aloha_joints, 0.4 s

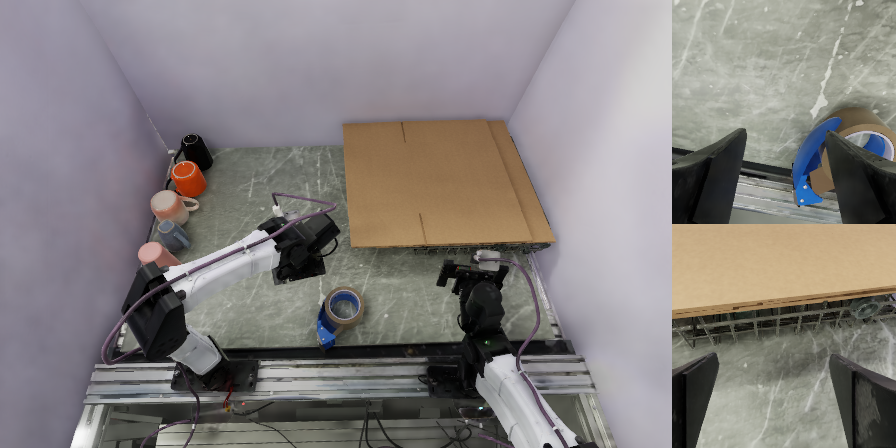R joints 12 28 0 19 20 0, 263 -308 113, 98 -14 -14, -13 -99 5, 92. L joints -47 88 70 -61 -22 -61, 218 111 127, 40 11 -91, 27 -96 0, 68. Camera -178 9 956, 55 2 -83, 3 -100 0
[-0.822, 1.530, 1.219, -1.070, -0.385, -1.071, 0.74, 0.211, 0.490, -0.001, 0.338, 0.341, -0.001, 1.00]

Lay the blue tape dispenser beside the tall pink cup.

[-0.983, 1.703, 1.346, -1.092, -0.447, -1.215, 0.73, 0.211, 0.490, -0.001, 0.338, 0.341, -0.001, 1.00]
